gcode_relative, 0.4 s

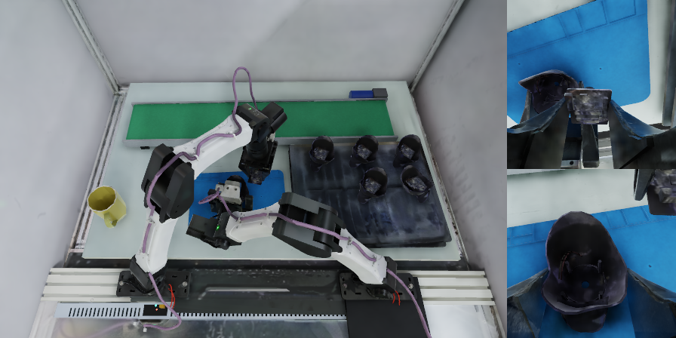R 266 87 27, 96 -17 -23, -17 -99 2, 76. L 302 22 103, 14 -7 -99, -25 -97 3, 39. Camera -173 9 950, 50 2 -86, 1 -100 -2

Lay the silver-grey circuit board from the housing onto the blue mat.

T1 G91 G1 X0.0 Y0.0 Z0.0 A0.0 B0.0 C0.0 S61.8
T2 G91 G1 X4.3 Y-20.6 Z-28.4 A1.0 B-3.7 C0.0 S27.9
